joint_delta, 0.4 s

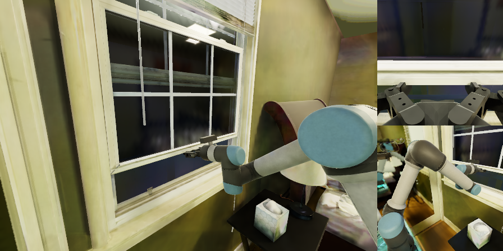R joints -190 -55 97 -208 -80 -2, 812 32 419, 97 0 -23, 0 -100 0, 84. Camera 228 541 718, 75 -63 -20, -64 -77 0

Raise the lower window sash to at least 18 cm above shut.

R498493524469502500501
